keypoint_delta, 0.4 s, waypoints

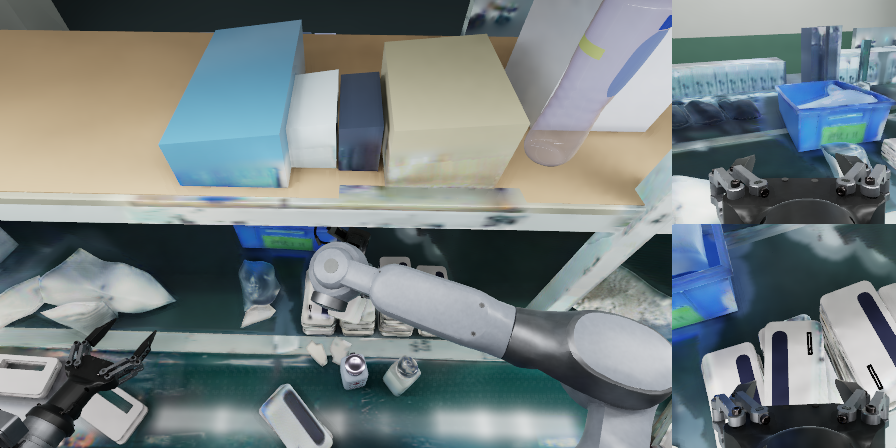R 39 751 362, 13 92 36, 94 0 -35, 89. L -395 657 231, 25 29 92, 97 0 -26, 90. Camera 869, 0 81 59, 100 0 0

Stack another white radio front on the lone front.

R504530508496500502504500498
